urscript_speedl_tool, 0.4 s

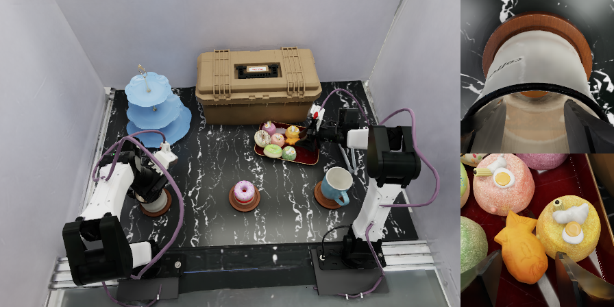R 241 894 605, -85 38 38, 41 0 91, 42. L -278 852 372, 21 95 24, 74 1 -68, 46. Camera 934, -2 86 52, 100 2 0

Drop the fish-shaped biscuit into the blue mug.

speedl(in_tool([-0.002, -0.014, -0.006, 0.01, 0.00, 0.01]), a=5) # right
rq_move(135) # right
speedl(in_tool([0.013, 0.004, -0.062, -0.01, -0.02, 0.00]), a=5) # left
rq_move(168) # left
